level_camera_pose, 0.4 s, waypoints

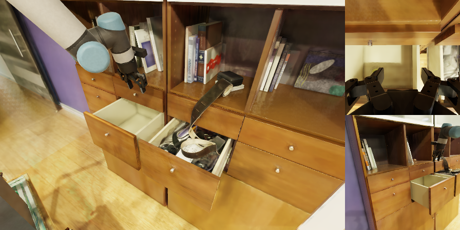R -156 336 690, 14 95 28, 85 3 -53, 65. Camera 708, 1 57 82, 100 -1 0
R461584422514595528585503447065

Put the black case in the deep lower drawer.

R480571415519590538585504448065
